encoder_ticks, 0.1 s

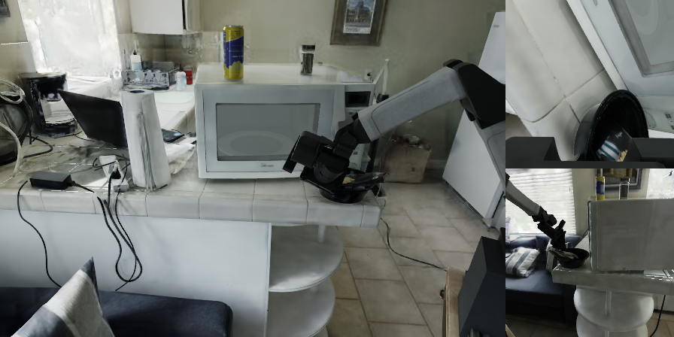R joints 15 124 90 -38 49 5, 436 -12 58, 38 -68 -63, -12 -71 69, 23. Camera 260 778 464, 43 -80 -42, -88 -48 2
2220,3464,3068,1612,2601,2105,23

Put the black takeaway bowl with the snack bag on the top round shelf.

2217,3467,3069,1611,2594,2105,14
